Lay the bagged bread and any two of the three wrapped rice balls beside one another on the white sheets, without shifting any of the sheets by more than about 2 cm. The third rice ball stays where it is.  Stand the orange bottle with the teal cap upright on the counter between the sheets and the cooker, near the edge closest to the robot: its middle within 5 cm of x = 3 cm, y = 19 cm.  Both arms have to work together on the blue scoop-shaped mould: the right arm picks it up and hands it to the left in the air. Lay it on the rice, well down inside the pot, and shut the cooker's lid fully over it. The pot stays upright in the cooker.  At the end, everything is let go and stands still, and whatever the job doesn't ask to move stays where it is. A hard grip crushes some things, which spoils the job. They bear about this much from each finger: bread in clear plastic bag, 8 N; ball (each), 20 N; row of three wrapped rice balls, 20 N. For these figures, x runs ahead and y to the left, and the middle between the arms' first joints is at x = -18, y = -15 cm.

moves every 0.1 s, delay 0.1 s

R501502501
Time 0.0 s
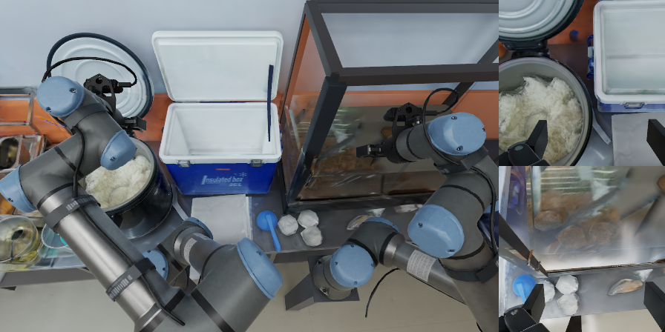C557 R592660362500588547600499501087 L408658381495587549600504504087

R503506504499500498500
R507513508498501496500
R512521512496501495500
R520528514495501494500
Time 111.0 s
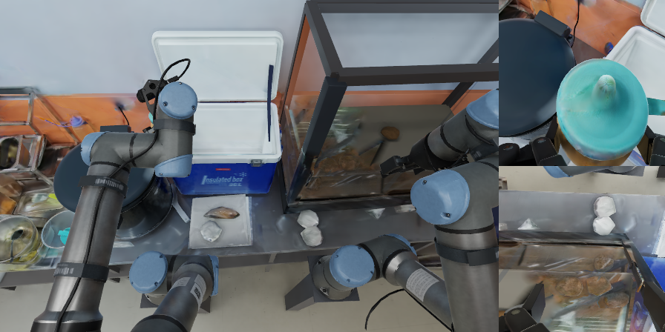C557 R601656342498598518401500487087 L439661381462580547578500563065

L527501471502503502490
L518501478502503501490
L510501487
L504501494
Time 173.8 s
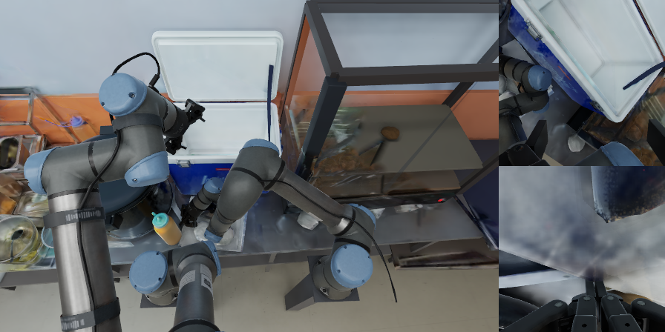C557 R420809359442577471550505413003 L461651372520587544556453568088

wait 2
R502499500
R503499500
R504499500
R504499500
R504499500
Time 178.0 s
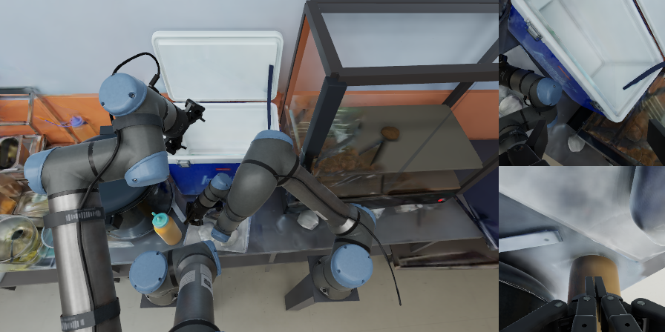C557 R431792355443577471550504413003 L461651372520587544556453568088

R507486495
R498499500
hold
hold
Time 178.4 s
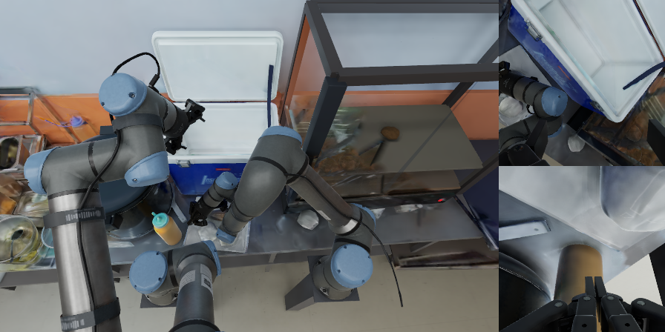C557 R435787353443577471550505413003 L461651372520587544556453568088

hold
R505504494500501499497
R520515477499503495497
R543527456498506490497
R564533442498509486500
R579530440499511485500
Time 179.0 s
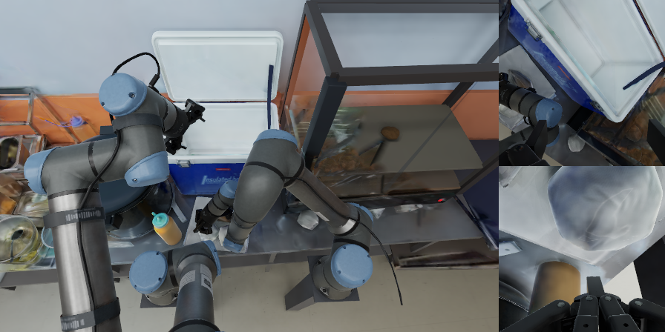C557 R448794340449582474544499410000 L461651372520587544556453568088

R586522446501512485500
R583511457502511487500
R569502470503510490500
R545498484502506494500
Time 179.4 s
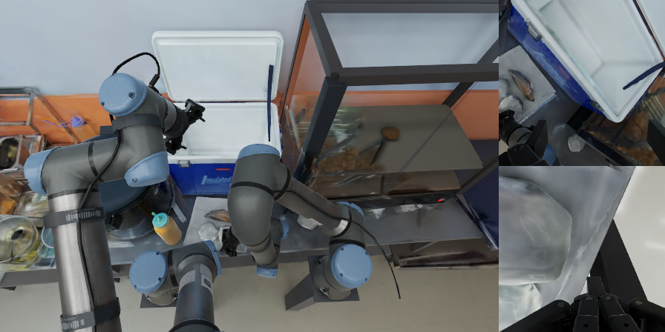C557 R476800326459589481532495405000 L461651372520587544556453568088

R520498493501503497500
R505499499
hold
hold
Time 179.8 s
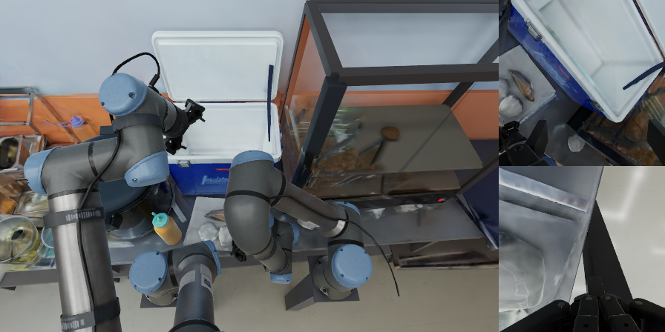C557 R484800323462591484528495404000 L461651372520587544556453568088

hold
R498503501
R496506502
R494508502
R495507502
R496507502
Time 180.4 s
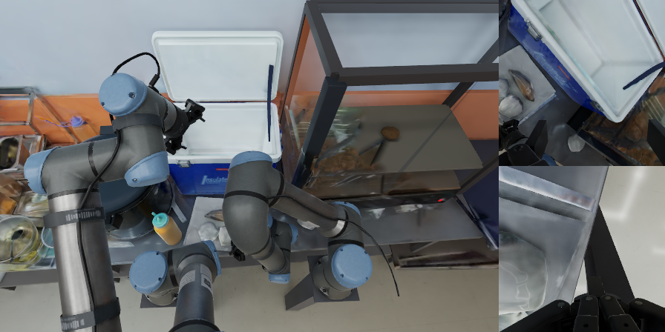C557 R482802324462591485528495404000 L461651372520587544556453568088

R497507502
R497507501
R497506501
R496505501
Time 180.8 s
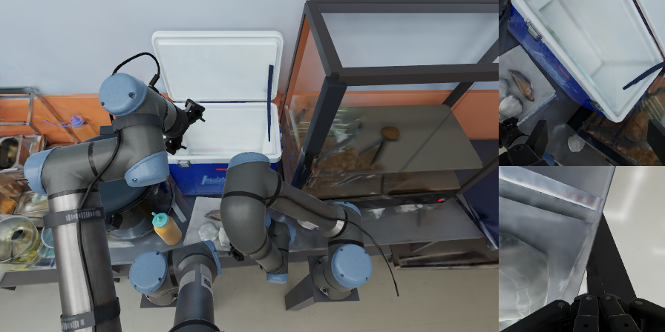C557 R481804324462591484527495404000 L461651372520587544556453568088

R497504501
R498504501
R498504501
R498503501
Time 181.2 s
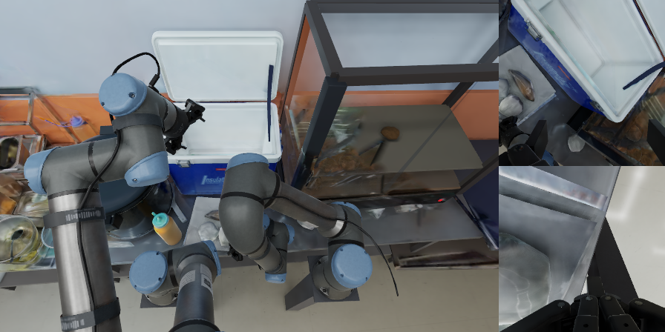C557 R480805325462591485528495404000 L461651372520587544556453568088

R499503500
R500503500
R500504500
R500503500
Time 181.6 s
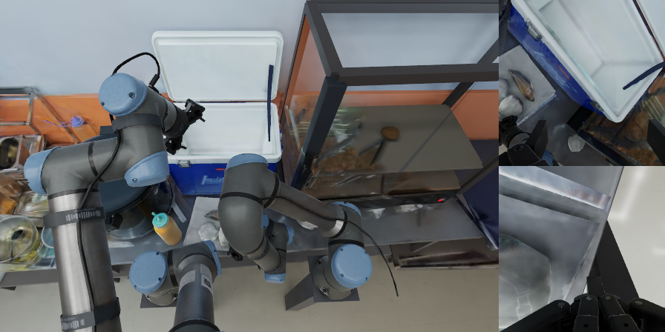C557 R480806325462591484527495404000 L461651372520587544556453568088

R500503500
R500503500
R499503500
R499503500
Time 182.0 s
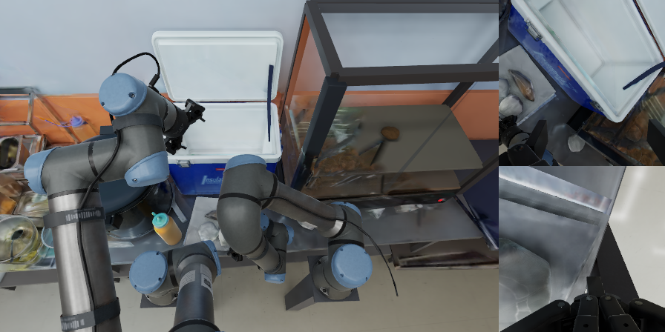C557 R480807325462591484527495404000 L461651372520587544556453568088

R499503500
R500503500
R500503500
R500502500
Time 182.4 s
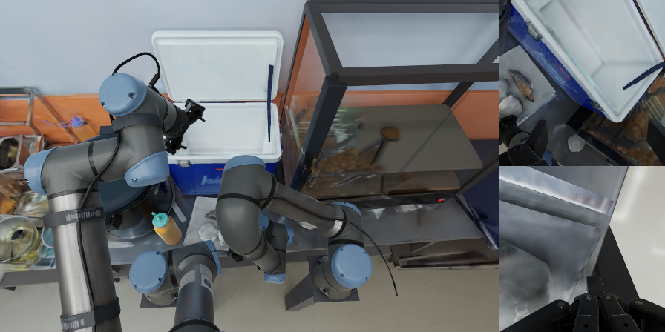C557 R480808325462591484527495404000 L461651372520587544556453568088

hold
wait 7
R500501500
hold
hold
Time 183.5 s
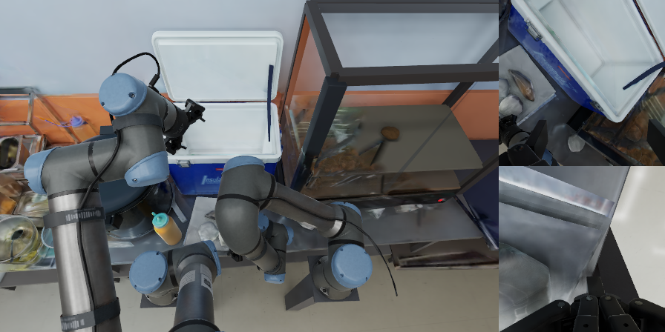C557 R480809325462591484528495404000 L461651372520587544556453568088

hold
hold
hold
hold
hold
hold
hold
R500501500
hold
hold
hold
hold
hold
hold
hold
hold
hold
R500501500
hold
hold
hold
hold
hold
hold
hold
hold
hold
R500501500
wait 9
R500501500
R500500500
hold
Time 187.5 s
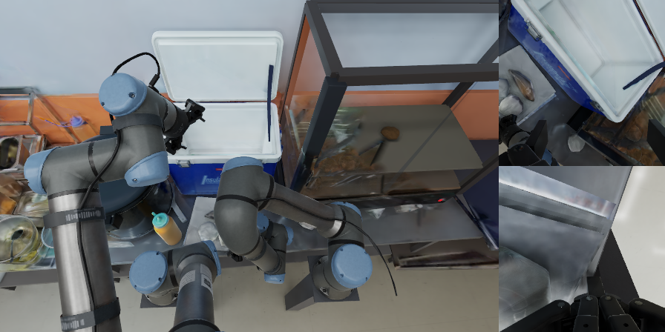C557 R480809325462591484528495404000 L461651372520587544556453568088

R501499500
R500498500
R500497500
R500497500
hold
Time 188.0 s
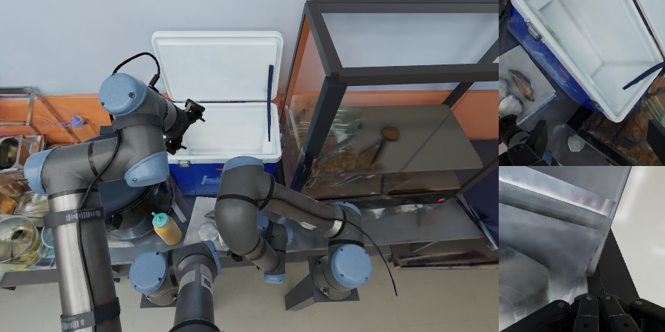C557 R480809325462591484528495404000 L461651372520587544556453568088

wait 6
R500501501
hold
R500501503
R500501503
R500501504
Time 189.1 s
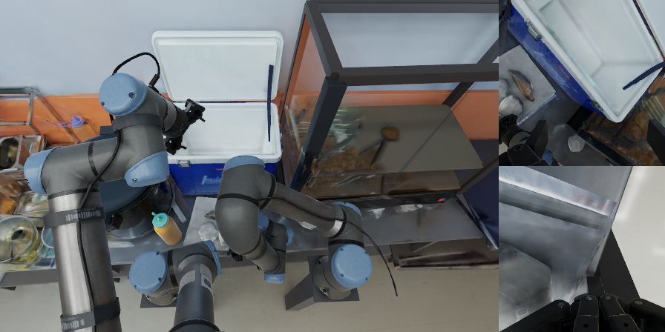C557 R480809326462591484528495404000 L461651372520587544556453568088

R500501504
R501500504
R503500504
R504500503
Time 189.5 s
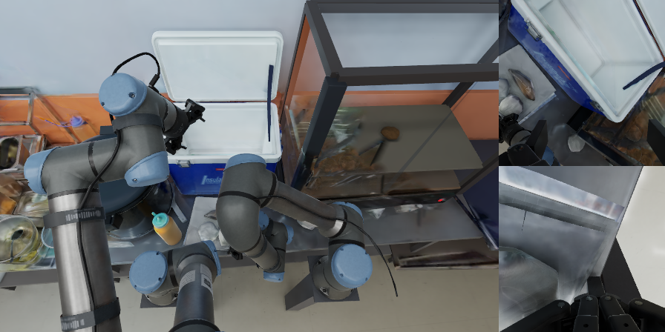C557 R480809327462591484528495404000 L461651372520587544556453568088

R504500503
R504500502
R504500503
R505501503
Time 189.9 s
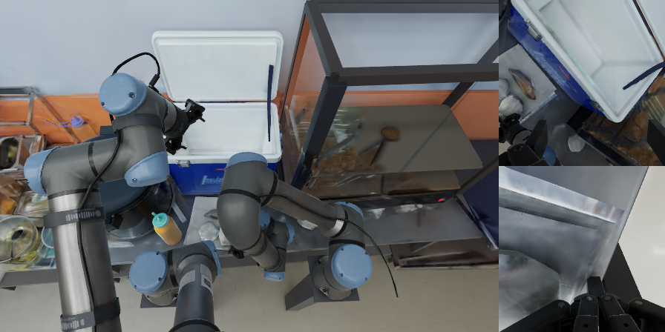C557 R481809328462591484528495404000 L461651372520587544556453568088

R505501503
R505501503
R505500503
R505501503
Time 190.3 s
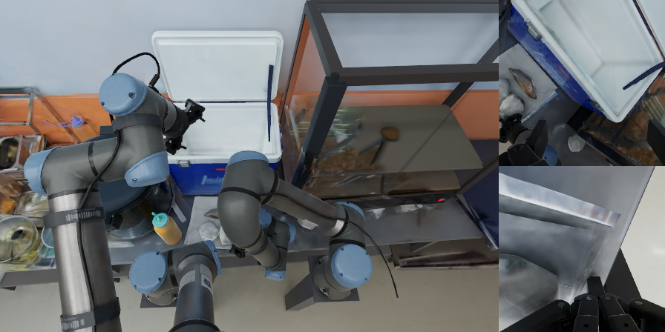C557 R483809329462591484528495404000 L461651372520587544556453568088

R504501502
R503501502
R503501502
R504501502
